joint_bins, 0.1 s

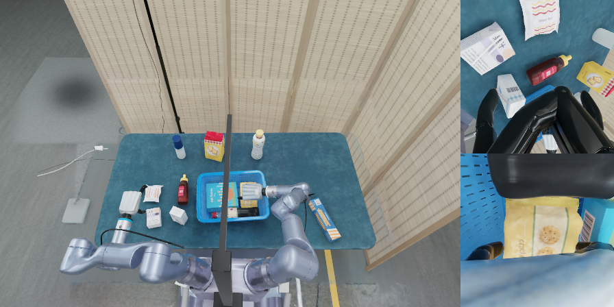R joints 78 -110 -85 -36 -51 93 9, 419 -91 53, 13 2 -99, -9 100 0, 88, tips -17 77 134, -25 150 141, -29 79 91, -40 82 72, -55 80 61. L joints -5 -66 -2 -91 88 86 5, 325 407 180, 43 -43 -79, 87 -4 50, 102, tips 21 69 138, 32 158 137, 32 78 86, 43 81 68, 57 78 58. Camera -175 -21 1325, 56 3 -83, 3 -100 -1

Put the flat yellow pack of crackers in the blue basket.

136 131 129 113 128 134 125 235 128 128 128 128 128 128 128 128 128 128 128 128 128 128 128 128 128 128 128 128 128 128 255 128 128 128 128 128 128 128 128 128 128 128 128 128 128 128
